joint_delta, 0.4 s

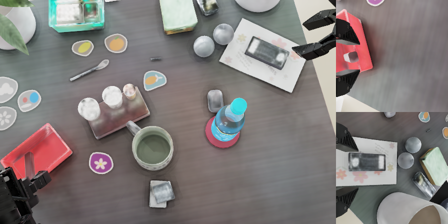R joints -38 -47 28 -80 -1 41 70, 574 -327 119, 26 43 -87, 85 -52 0, 68. L joints 36 67 16 -132 -57 -32 -72, 286 356 76, 32 11 -94, -32 95 0, 48. Camera 182 41 967, 27 -2 -96, -9 -100 0

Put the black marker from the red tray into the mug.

L492504488508496502507452
